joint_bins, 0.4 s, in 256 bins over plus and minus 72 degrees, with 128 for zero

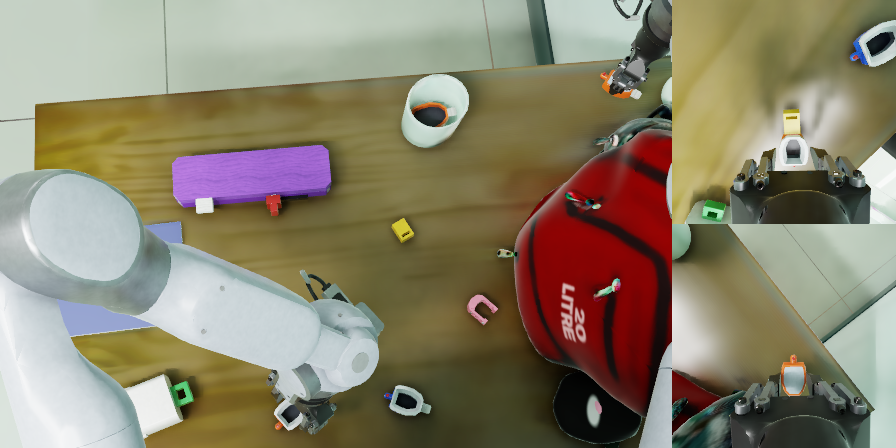R joints -147 -67 47 27 82 -21 -69, 647 -419 49, 3 4 -100, 79 -62 -1, 33. L joints -50 -80 110 -121 -154 35 -41, 217 95 22, -15 19 -97, -80 -61 1, 45. Camera 121 43 1229, 28 -2 -96, -9 -100 0

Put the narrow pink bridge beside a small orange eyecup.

128 128 128 128 128 128 128 0 121 128 121 128 121 130 126 130
